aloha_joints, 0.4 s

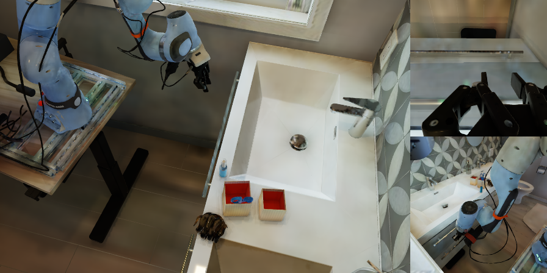R joints 41 21 -6 -137 -50 172 77, 429 337 -82, 29 5 -95, -15 99 0, 42. Camera 790 -544 930, -22 52 -82, 92 39 0
[0.713, 0.371, -0.107, -2.385, -0.871, 2.994, 1.336, 0.47]

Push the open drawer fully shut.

done
